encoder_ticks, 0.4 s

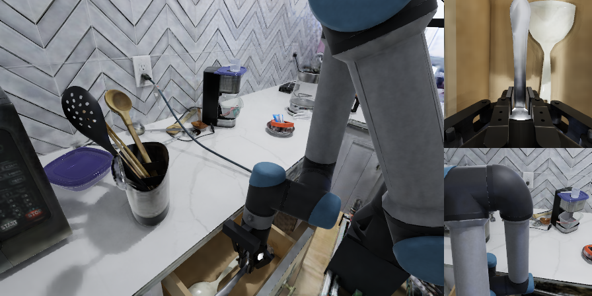R joints -164 -56 152 -184 -79 -75, 234 254 -118, -7 17 -98, 100 3 -7, 18. Camera 75 566 464, 57 -63 -53, -72 -70 6
181,1411,3774,-51,1147,1191,18

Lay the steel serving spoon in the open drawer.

172,1462,3748,-49,1154,1182,0
